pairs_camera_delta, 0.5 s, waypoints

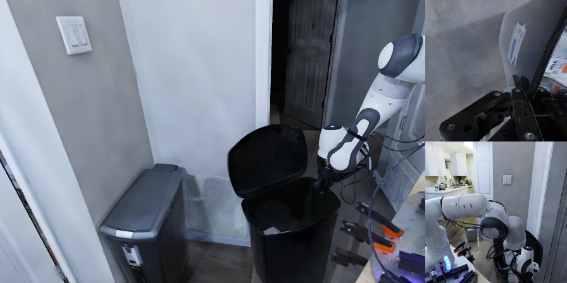R 519 246 1133, 10 89 45, -88 29 -37, 8. Camera 491, -8 -90 -44

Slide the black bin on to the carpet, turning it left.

position x=+58 y=-40 z=+56 rotation rx=-0.7 ry=-11.1 rz=-6.5 grip=-7
